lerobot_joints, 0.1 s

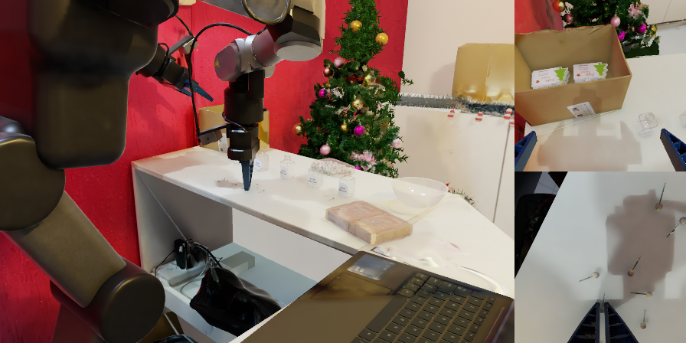R joints -77 -34 87 -86 106 -68 43, 358 -49 12, 1 1 -100, 86 51 1, 4. L joints -5 10 5 -137 -163 -79 -88, 441 214 184, 81 -13 -58, -16 -99 0, 101. Camera -386 -770 383, 70 65 -31, 68 -73 0
{"right_j1.pos": -77.4, "right_j2.pos": -33.7, "right_j3.pos": 86.6, "right_j4.pos": -85.9, "right_j5.pos": 105.9, "right_j6.pos": -68.4, "right_j7.pos": 43.5, "right_grip.pos": 4, "left_j1.pos": -5.3, "left_j2.pos": 10.2, "left_j3.pos": 4.9, "left_j4.pos": -136.7, "left_j5.pos": -163.3, "left_j6.pos": -79.4, "left_j7.pos": -88.1, "left_grip.pos": 100}

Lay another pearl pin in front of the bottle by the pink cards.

{"right_j1.pos": -78.1, "right_j2.pos": -34.1, "right_j3.pos": 86.4, "right_j4.pos": -86.8, "right_j5.pos": 105.2, "right_j6.pos": -69.2, "right_j7.pos": 43.7, "right_grip.pos": 0, "left_j1.pos": -5.3, "left_j2.pos": 10.2, "left_j3.pos": 4.9, "left_j4.pos": -136.7, "left_j5.pos": -163.3, "left_j6.pos": -79.4, "left_j7.pos": -88.1, "left_grip.pos": 100}
